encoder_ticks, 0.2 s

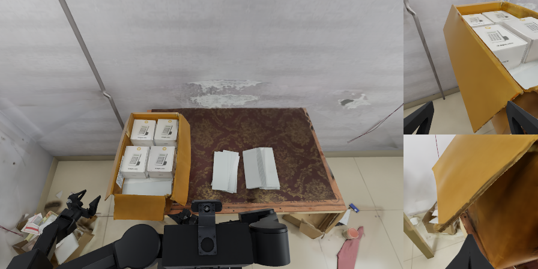R joints -22 17 97 -106 -21 -28 6, 184 161 142, 36 92 -17, 93 -36 0, 0. L joints 94 -112 -131 95 61 -28 23, 255 517 254, 88 -34 -32, -36 -93 -1, 75. Camera -105 36 1309, 55 -3 -83, -2 -100 2
1798,2246,3154,837,1805,1730,2117,0,3122,776,560,3131,2741,1731,2315,75

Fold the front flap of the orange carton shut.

1797,2245,3152,842,1804,1729,2118,0,2922,895,518,3087,2757,1837,2578,75
